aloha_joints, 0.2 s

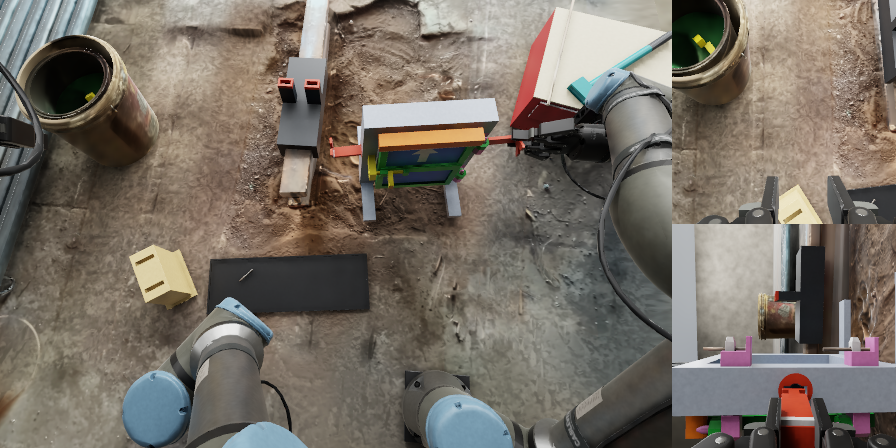R joints -115 -135 -75 -139 158 -81, 562 -381 156, 7 99 -9, 1 -9 -100, 23. L joints -37 -63 -99 -96 76 51, 359 390 436, 34 0 -94, 0 -100 0, 35. Camera 159 -57 831, 27 6 -96, 8 -100 -4
[-0.653, -1.094, -1.727, -1.681, 1.326, 0.884, 0.40, -2.006, -2.359, -1.301, -2.430, 2.753, -1.406, 0.26]

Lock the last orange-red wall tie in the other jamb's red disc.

[-0.653, -1.094, -1.727, -1.681, 1.326, 0.884, 0.41, -2.004, -2.377, -1.285, -2.466, 2.751, -1.431, 0.00]
